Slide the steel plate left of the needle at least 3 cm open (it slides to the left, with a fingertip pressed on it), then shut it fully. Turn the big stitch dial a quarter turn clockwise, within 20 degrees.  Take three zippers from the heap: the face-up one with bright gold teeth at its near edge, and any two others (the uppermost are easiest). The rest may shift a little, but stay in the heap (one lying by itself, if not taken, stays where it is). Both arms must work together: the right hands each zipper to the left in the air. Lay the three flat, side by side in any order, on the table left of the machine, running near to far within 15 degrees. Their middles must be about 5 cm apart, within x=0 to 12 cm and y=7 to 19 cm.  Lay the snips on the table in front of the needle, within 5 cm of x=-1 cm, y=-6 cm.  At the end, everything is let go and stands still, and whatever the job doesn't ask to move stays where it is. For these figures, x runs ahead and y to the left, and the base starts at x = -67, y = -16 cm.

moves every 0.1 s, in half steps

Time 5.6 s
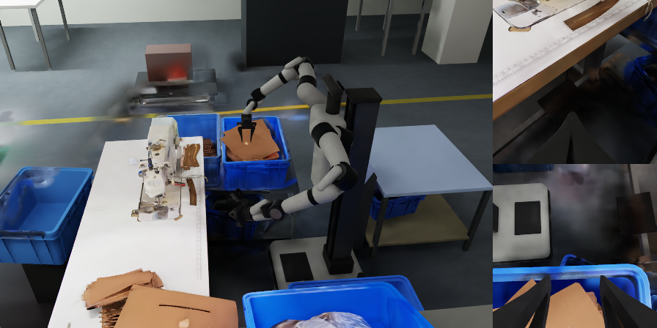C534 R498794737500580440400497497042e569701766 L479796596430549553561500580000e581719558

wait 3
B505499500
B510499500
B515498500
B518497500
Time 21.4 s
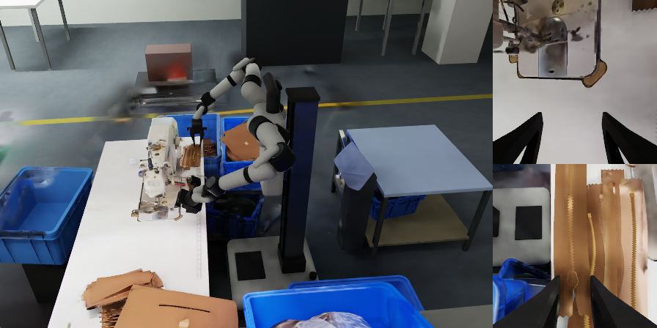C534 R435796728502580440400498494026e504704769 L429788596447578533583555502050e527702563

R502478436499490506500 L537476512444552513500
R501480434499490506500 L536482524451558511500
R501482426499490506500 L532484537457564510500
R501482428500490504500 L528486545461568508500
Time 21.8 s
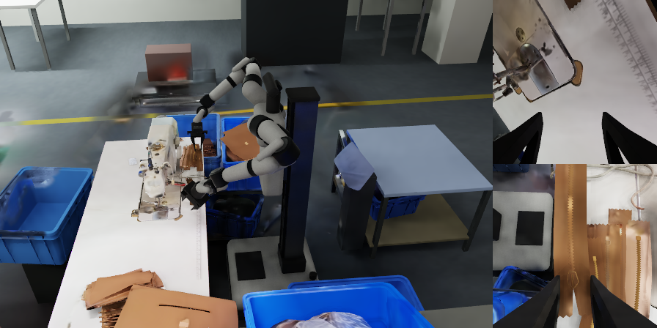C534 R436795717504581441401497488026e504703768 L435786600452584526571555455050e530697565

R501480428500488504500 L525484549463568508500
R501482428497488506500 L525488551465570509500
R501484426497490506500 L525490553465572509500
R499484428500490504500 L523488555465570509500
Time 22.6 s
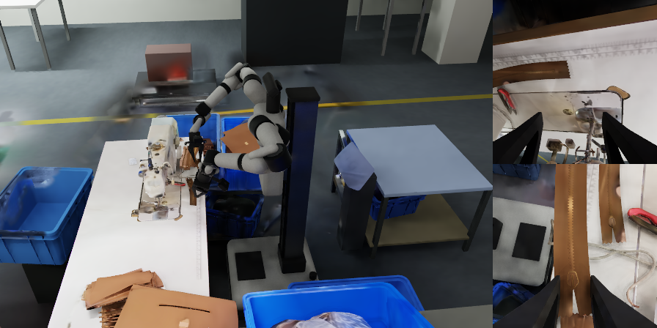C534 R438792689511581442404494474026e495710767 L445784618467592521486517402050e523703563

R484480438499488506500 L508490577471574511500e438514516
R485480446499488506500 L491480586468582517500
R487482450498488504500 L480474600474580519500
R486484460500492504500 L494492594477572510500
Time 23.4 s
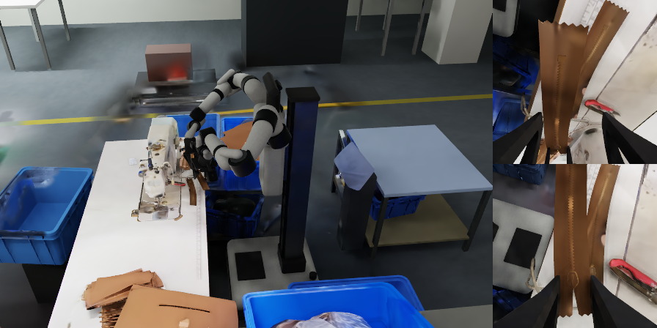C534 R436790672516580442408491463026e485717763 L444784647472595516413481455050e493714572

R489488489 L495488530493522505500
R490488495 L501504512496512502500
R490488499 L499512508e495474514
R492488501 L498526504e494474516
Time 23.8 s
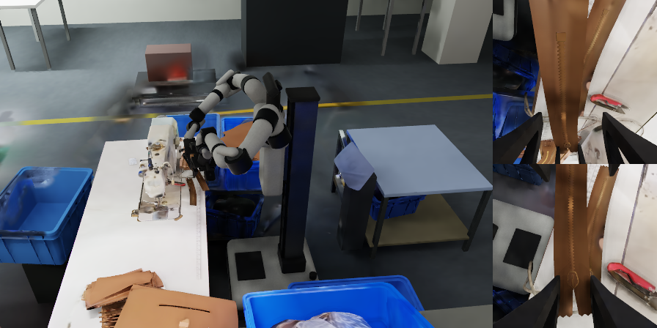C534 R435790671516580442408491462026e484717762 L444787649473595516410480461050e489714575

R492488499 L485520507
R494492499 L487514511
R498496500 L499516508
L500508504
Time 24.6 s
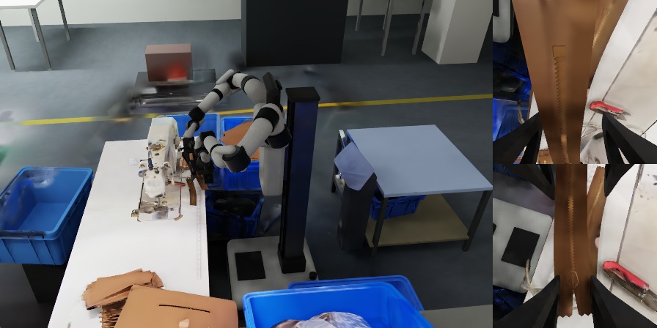C534 R434789671515581443408490462026e484717762 L442791650472595515410479462050e488713577

L502494502
L500494502
hold
hold
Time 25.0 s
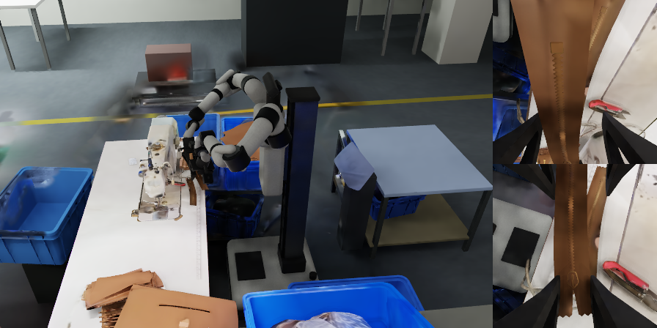C534 R434789671515581443408490462026e484717762 L441790650471595515410479462050e488713577

hold
hold
L502502502500500500467
L502504502500500500467
L500502500500500500481
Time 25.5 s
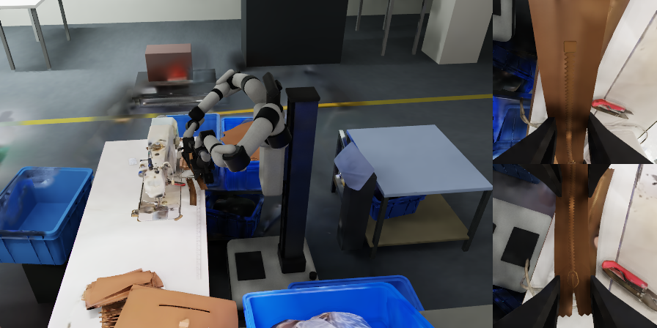C534 R434789671515581443408490462026e484717762 L442790651472595516410480462025e488713577

L496502498498500500493
L496502498498500502493
L498502500500500502493
hold
R500500500500500500529 L496500498
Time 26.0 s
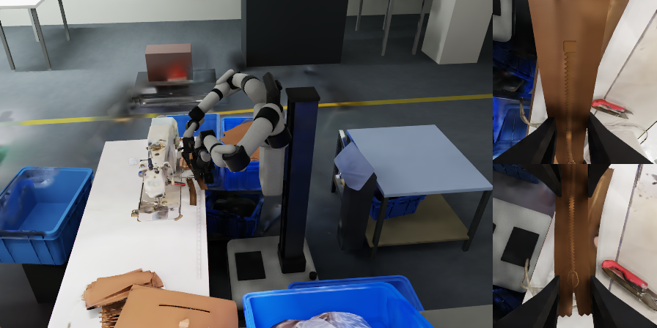C534 R434789671515581443408490462031e484717762 L442790651472595516410480462025e488713577

R500500500500500500529 L496500498
R501498508500500500518 L503500486
R500494518 L509500475500498498490
R500490538500502502500 L516502445505484492490e547464477
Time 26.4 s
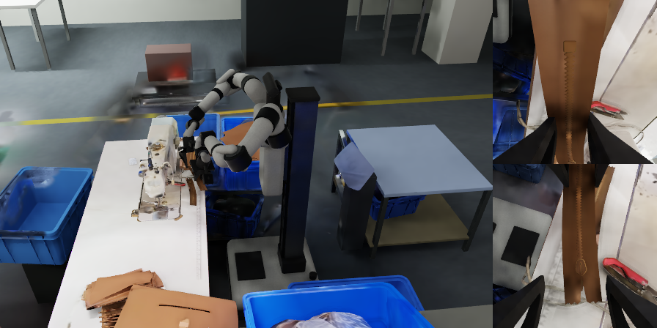C534 R434788673514581443408489462053e486715763 L442790648471594516410479461025e491711576

R501488554500504504500 L516502421509472489490e565456470
R510492575495512512500 L505498390514448483490
R521496587492518519500 L494498377518432478490
R524510605494522518500 L487502366518428480490
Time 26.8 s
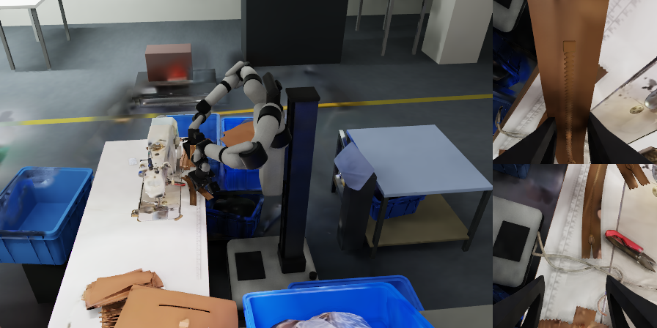C534 R436786687502579438407478470053e498707767 L443790628478596517429496430025e504705570

R517516612497524514500 L487506366516430482490
R499516612499524506500 L485510368512434485490
R491520612502522498500 L475512369507440491490
R483520609502520496500 L471518372500448496490
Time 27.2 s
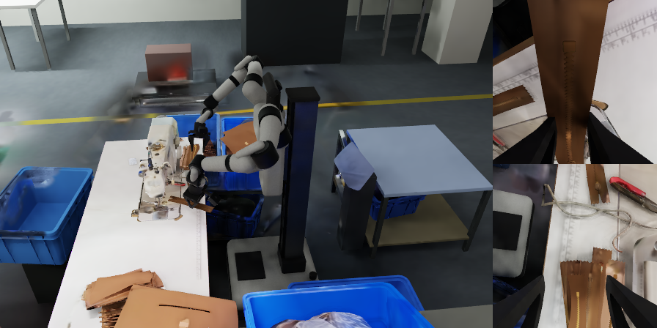C534 R436789708491578438405475483053e507700768 L439792602479597515465507406025e512702567

R486516601500518496500 L467520374494454499490
R488514595501514494500 L466522378494458501490
R489510591503510492500 L464522378494458501490
R489508585503506490500 L469522386494460501490
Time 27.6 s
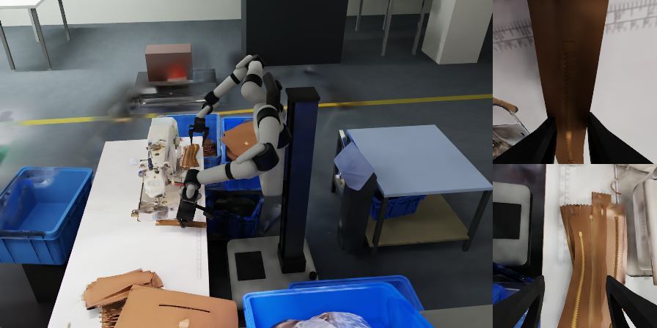C534 R434792727489579440402480492053e508700768 L432796576476597503495502400025e512704566

R492508580501504488500 L470520400494466501490
R493508574501502488500 L476530437498478502490
R493508566499500490500 L484542458498486500490
R495508550499498492500 L494544483
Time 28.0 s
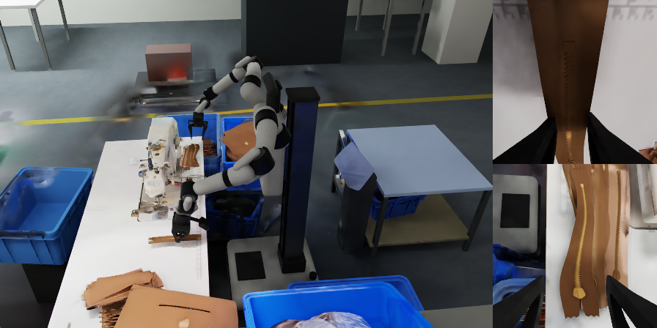C534 R432794743494581441401488493053e506702769 L428802564476597497510499400025e508708566

R496508542501500492500 L495534493
R495504526 L494522497
R496500518498500498500 L496518498
R499500508 L498510500
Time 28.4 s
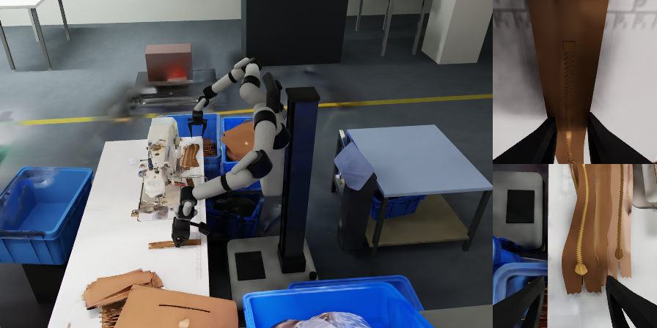C534 R432794748497581441401491493053e504704769 L428807563476597496510498401025e507711566

hold
R498498496
hold
hold
hold
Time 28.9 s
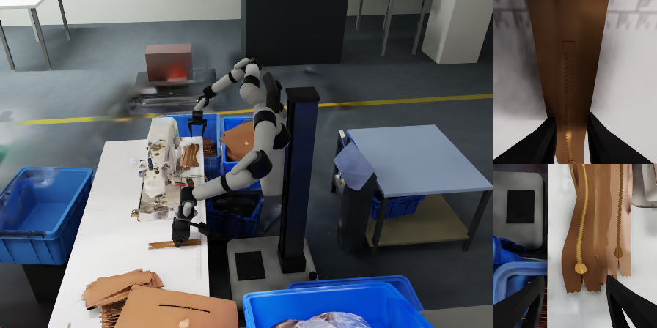C534 R432794748497581441401491493053e504704769 L428807563476597496510499401025e507711566

hold
hold
R496508496 L500500500500500500514
R495518491 L500498500500500500513
R492534483 L502492500500500500509
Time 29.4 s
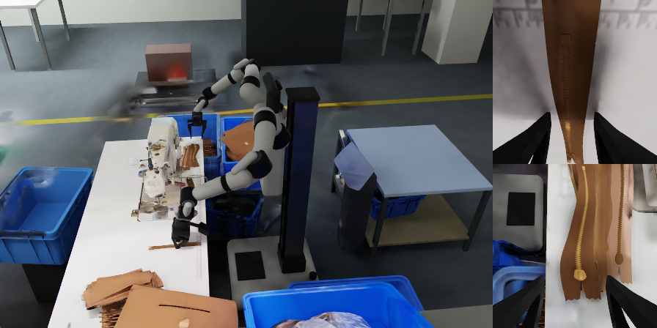C534 R431795747498580440401491492053e504705769 L428807563476597496510499401036e507711566

R490548481502498500500 L502484500
R490546483 L506470501
R491540485 L510454499
R494528497 L512454497
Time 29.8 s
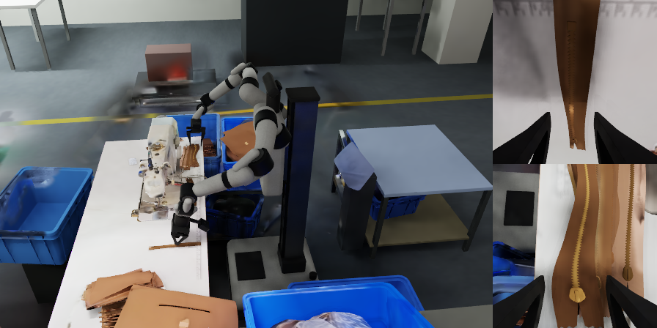C534 R430804742499580440401492491053e500710769 L428801564475597497510500401036e508709566

R496522502 L513460495
R495516506 L512472497
R497516506 L510482497
R499516506 L510492497
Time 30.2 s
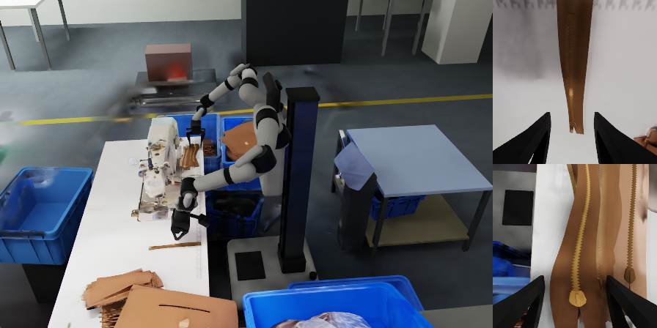C534 R430805742499580440401491490053e499712769 L428796564474597497510500401036e510706566

R499514506 L508498497
R499514506 L508500497
R501514508 L508500497
R501514508 L508500497
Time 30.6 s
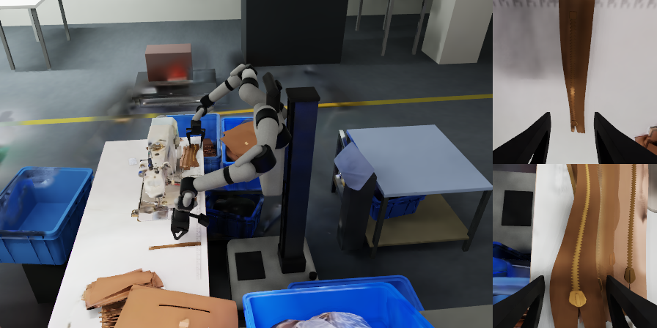C534 R430806742498580440401491490053e499712770 L428796564474597497510500400036e510706566

R501514508 L508500497
R501514508 L506500499
R501514508 L504500498
R501514508
R501514508
R501514508
R501514508
R501514508
R501510508502504498495
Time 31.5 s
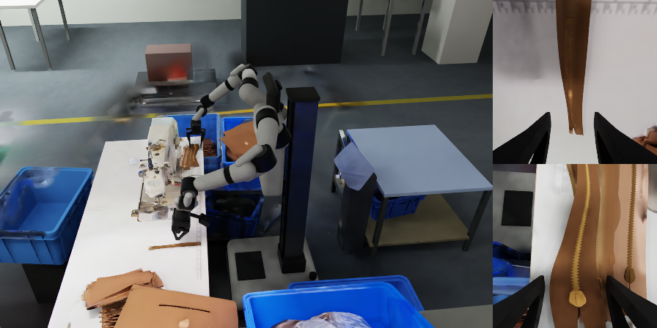C534 R430806742498580440401491491052e499712770 L429796564475597497510499401036e510705566

R501508508502504498495
R503506508502502498490
R503502508502502500490
R503504508502502500490
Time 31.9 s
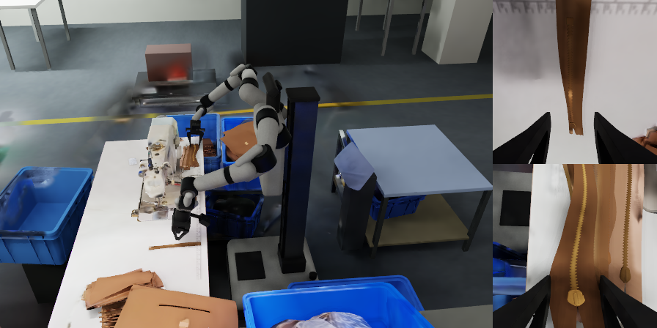C534 R429805742498580440401490491042e499712770 L429796564475597497510499401036e510705566

R503506506502502498490
R503504506502502498495
R503504506502502498495
R503504506502502500495
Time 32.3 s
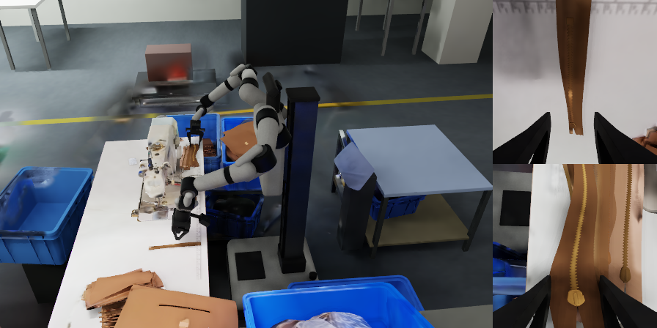C534 R429805742497580440401490491041e499712770 L429796564475597497510499401036e510705566

R503504506502502498505
R503504506
R504504504
R504504504
R504504504
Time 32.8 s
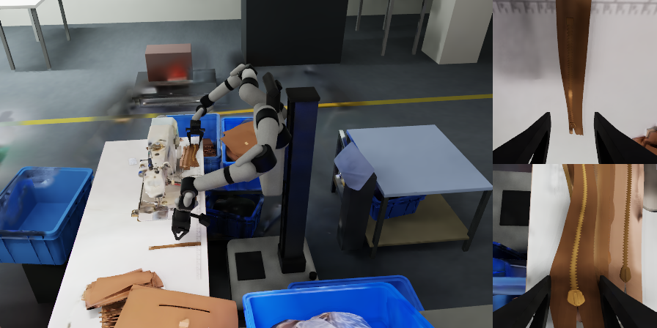C534 R429805742497580440401490491041e499712770 L429796564475597497510499401036e510705566

R504504504
R504504504
R504504502
R502502502
R502502502
R502502502
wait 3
R502492502 L503496512502504500530
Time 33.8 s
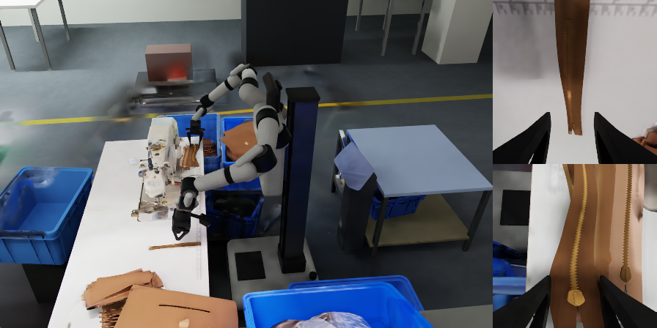C534 R429805742498580440401491491041e499711769 L429796564475597497510499401043e511705566

R502480502 L506494523502508500530
R506464484499500506500 L511488547504518500517
R506448458497498512500 L516482564506524501500
R502446426494496519500 L519474590508532501500
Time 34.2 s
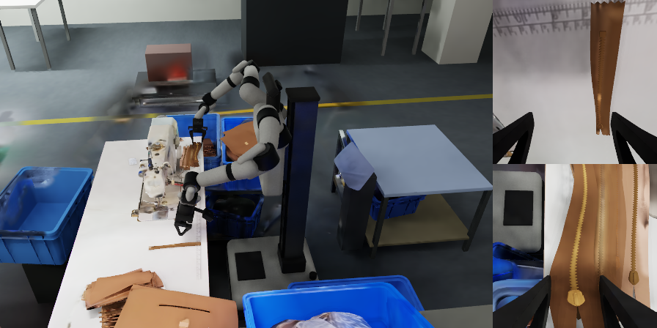C534 R432801740495581442401489493041e503706769 L432794574475597502497502400065e513703566

R501454414496496524500 L524470603508538501500
R508464400494494519500 L525470613508542501500
R509464394494490516500 L525472611506542501500
R504462386495484514500 L523474613504544502500
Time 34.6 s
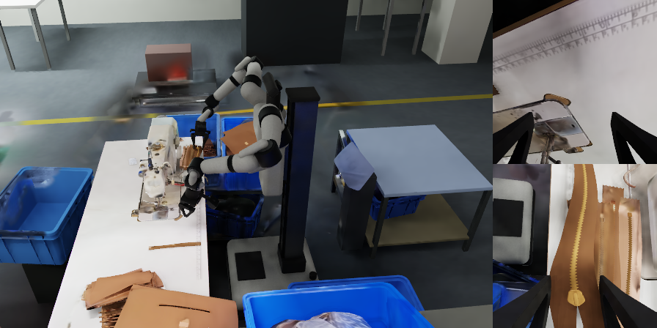C534 R436796722490580441403479489041e506702768 L438788596477597513468505405065e514701567

R504464378495482512500 L520476619502548504500
R503468372495480510500 L515480626497552508500
R506468364493478507500 L515482626493554509500
R500470367493478507500 L511486624489554513500
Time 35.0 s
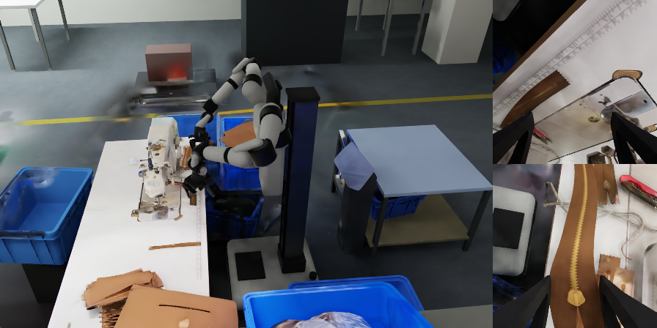C534 R438793700494580440405476478041e503704768 L442785620478596517437499423065e509701569

R495472371493478507500 L507490623486556517500
R488474380493480507500 L507492611486552517500
R485472390493480507500 L506492601488546515500
R485472410493482505500 L504494581491536511500
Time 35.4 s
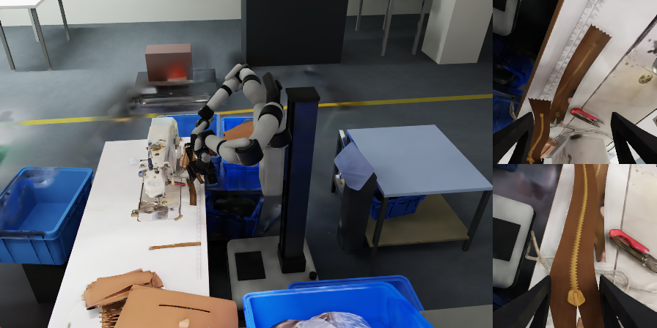C534 R436792682498579439408474470041e495711767 L443783638474595516417486446065e499703572

R488474424493484505500 L503494569493530509500
R490478445495488506500 L501496546493522507500e469488527
R492480459496492504500 L501496534495516506500e479482524
R493482473498494504500 L492502521500508504500
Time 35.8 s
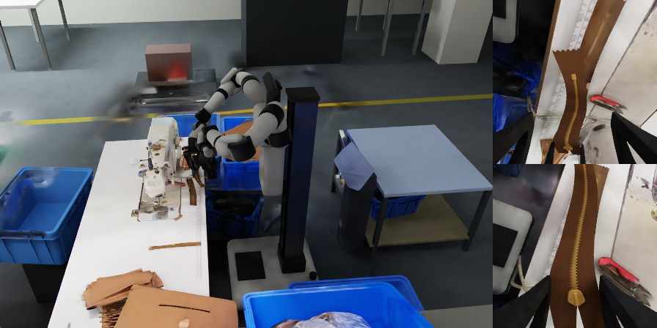C534 R435791672501578437411472464041e489715765 L445783648472595515410479461065e492703577

R494482481498496504500 L487512513
R495482485496496504500e495488493 L487526509
R497482486496496504500e495488493 L489536511
R498480484494496503500 L491530513
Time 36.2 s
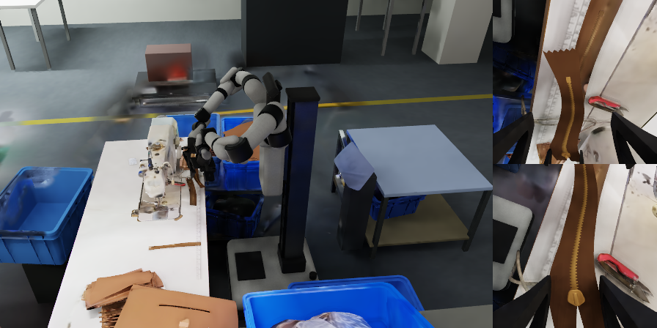C534 R434791673500579439411472464041e489714764 L443788649472595515410479462065e490705578

R498480480494496503500 L493522511
R499486486 L493510507e493496507
R501492490 L493506505e497492508
R500496496 L493498505
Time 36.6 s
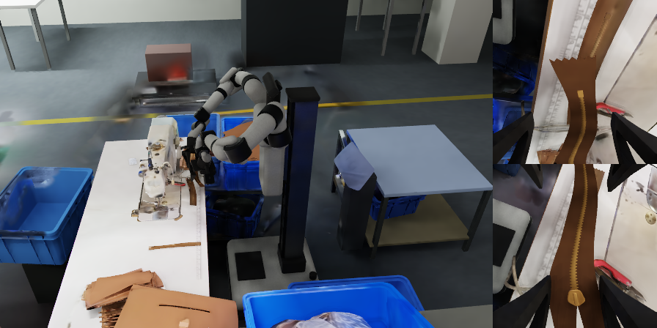C534 R434789671501578437412471463041e488714764 L443790649472595515410480462065e489705579

L493496507
L495498506
L495498506
L498498504
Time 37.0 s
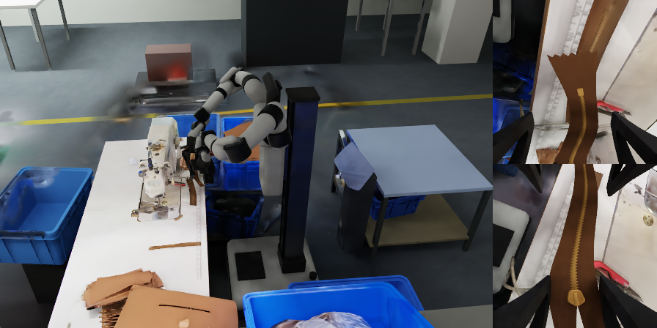C534 R434788671500577437412470463041e488714764 L442790650472595515410479462065e489705580

hold
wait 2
L498502502500500500467
L498502502500500500467
L500502500500500500480
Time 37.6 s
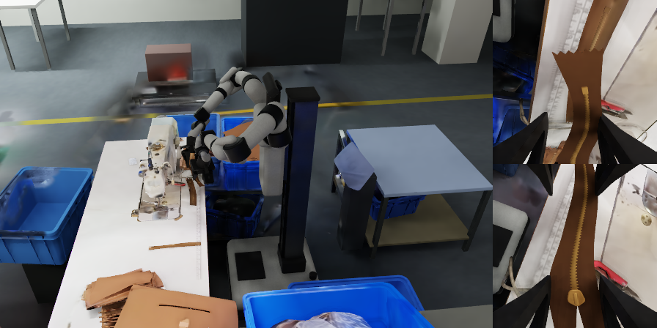C534 R434788671500577437412469463041e488714764 L442790650472595515410479462041e488705580

L500502500500500500492
L500502500500500500492
L500502500500500500492
R502500500500500498517
R502500500500500498517 L500500500
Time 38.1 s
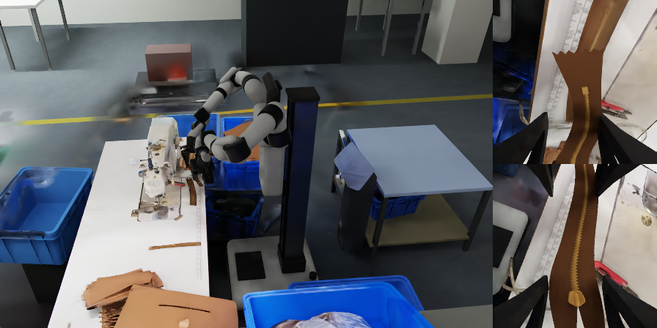C534 R434788671500577436412470464047e488714764 L442790650472595515410479462041e488705580

R501494510500500500511 L503500488
R498488518 L509500475500498500490
R495486526 L516500443505484494490
R493486525 L518502419509472489490
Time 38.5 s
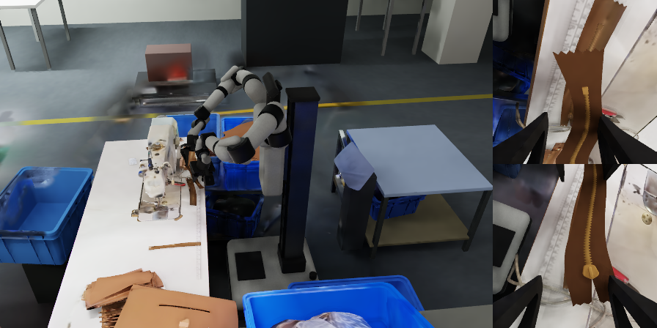C534 R434787673501577436412470463057e490713765 L442790644471594516412480456041e494704577

R492492515502502498500 L509502392514450481490
R493498507502504496500 L506504382521434476490e576476468
R490502501503506494500 L491506368518426478490e569478475
R490504499503508494500 L488506364516426482490
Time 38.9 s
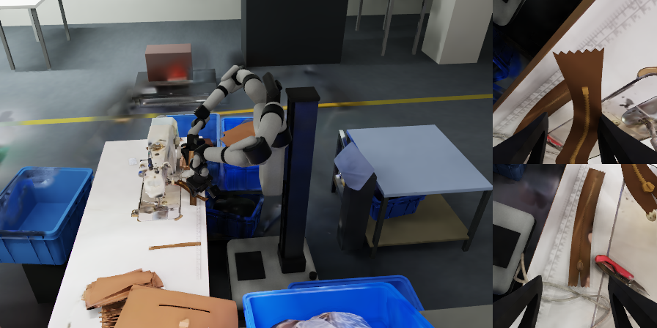C534 R435787674503577437410474464057e490712765 L443791624478596517434498425041e506700571

R488506495505510490500 L481510371511432487490
R486510497505514488500 L473516371505434492490
R487512493505514486500 L468526376496438496490
R487514493506516484500 L466528380492442499490
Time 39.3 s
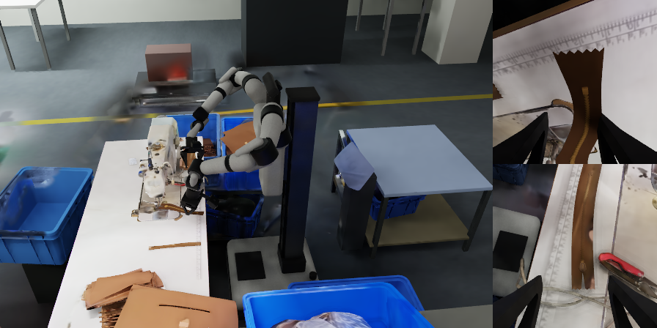C534 R434790672505579439405485473057e487714763 L436794596476597509481505402041e512700568

R487512493506514484500 L465528392492450501490
R489510493503514486500 L468526400492454499490
R488508495503512488500 L479536428494468499490
R488508495503510490500 L486544458498484500490
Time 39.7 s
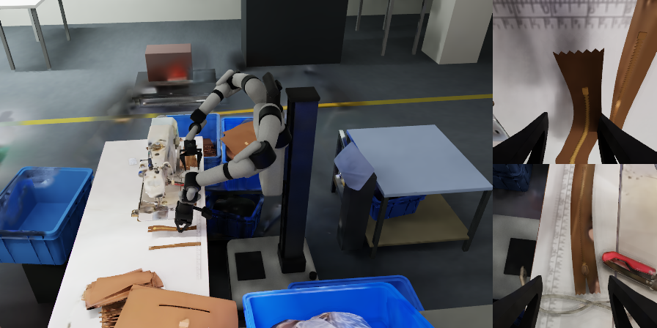C534 R433793671508580441402495480057e483717761 L430800577474597497509500400041e510703568

R488506497505508494500 L497544486
R490504497503508494500 L499536494
R492502499503506494500 L498524502
R490502501502506496500 L500520504
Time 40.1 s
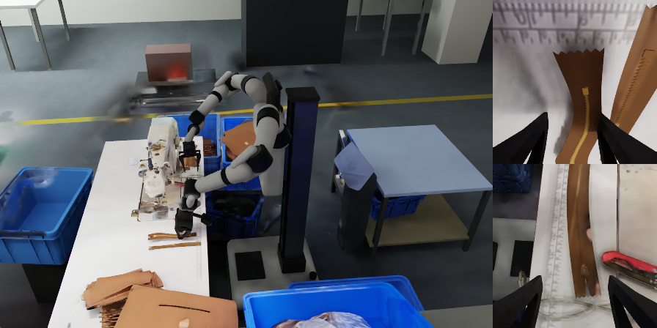C534 R432794670509581442401500484057e482718760 L429807575475597496510499401041e507707568

R492500501 L500510504
R492498503 L502504504
R491498505
R492498503
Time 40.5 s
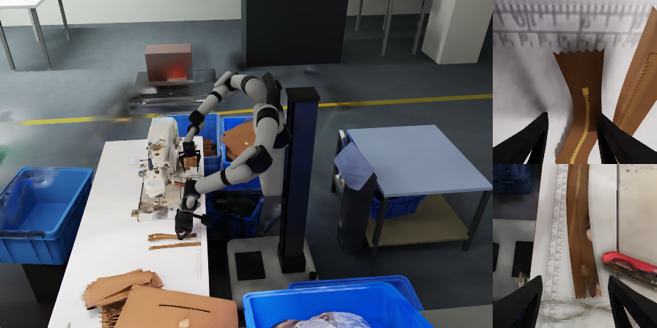C534 R432794670510581442401501485057e481718760 L429807576475597496510499401041e507707568

R492498503
R496498504
hold
hold
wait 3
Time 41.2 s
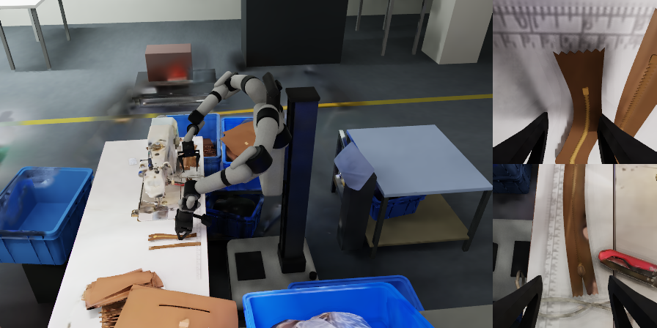C534 R431794670509581442401501486057e481719760 L429808576475597497510499401041e507708568

R498514500 L500498500500500500514
R498528500 L498498500500500500512
R496548498 L502486500500500500509
R494558495 L504474500
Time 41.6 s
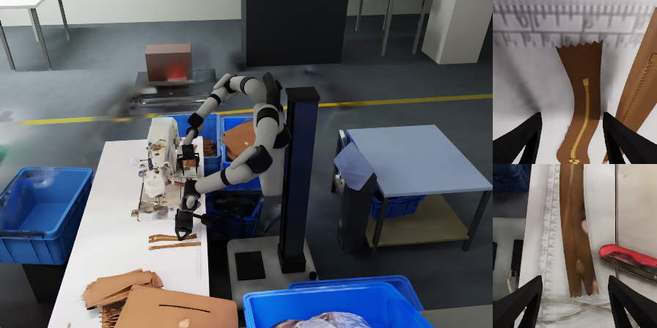C534 R430800670509581442401502486057e480722759 L429807576475597497510500401052e507707568

R496548496 L508456499
R500536496 L510444497
R503524494 L511452495
R500520496 L509468493
